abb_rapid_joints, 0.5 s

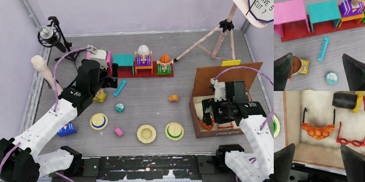R joints 2 49 37 -52 -9 -6, 171 -277 100, 42 18 -89, 20 -97 -10, 79. L joints -29 65 48 -9 -14 -8, 338 162 213, 87 -20 -44, -22 -98 1, 85. Camera -167 13 957, 49 3 -87, -2 -100 -4
T_ROB_R: MoveAbsJ [1.7,49.1,36.9,-52.2,-9.4,-6.5], vmax, fine, tool0;
T_ROB_R: g_MoveTo 79.2;
T_ROB_L: MoveAbsJ [-28.8,65.1,48.4,-8.9,-14.1,-7.6], vmax, fine, tool0;
T_ROB_L: g_MoveTo 85.4;

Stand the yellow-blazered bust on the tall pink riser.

T_ROB_R: g_MoveTo 78.9;
T_ROB_L: MoveAbsJ [-26.3,64.7,42.4,-5.6,-30.1,-22.8], vmax, fine, tool0;
T_ROB_L: g_MoveTo 86.4;
